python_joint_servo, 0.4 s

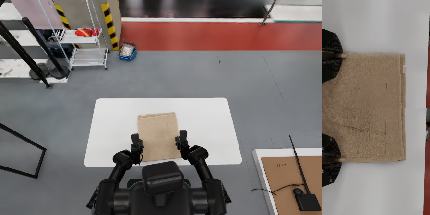R joints 0 -21 16 -118 -47 58 -38, 461 -160 20, 67 5 -74, 7 -100 -1, 9. L joints 4 22 -18 -120 54 50 52, 435 162 20, 67 4 -74, 8 -100 1, 9. Camera -29 19 1353, 50 -3 -87, -1 -100 3
right.servo_j([0.003, -0.362, 0.282, -2.053, -0.826, 1.004, -0.659])
right.gripper.move(0.009)
left.servo_j([0.076, 0.376, -0.313, -2.102, 0.937, 0.878, 0.903])
left.gripper.move(0.009)

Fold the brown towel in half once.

right.servo_j([0.131, -0.429, 0.305, -2.175, -0.735, 0.832, -0.626])
right.gripper.move(0.000)
left.servo_j([0.179, 0.431, -0.359, -2.216, 0.811, 0.742, 0.880])
left.gripper.move(0.000)
